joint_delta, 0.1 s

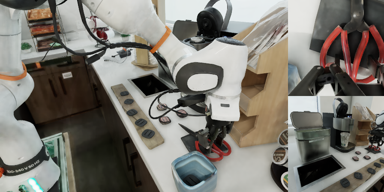R joints -24 23 2 -114 1 138 60, 562 -233 22, 0 1 -100, 99 11 0, 47. Camera 206 -551 478, 32 81 -49, 91 -42 -9

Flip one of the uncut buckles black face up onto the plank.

R504495497498493496508499
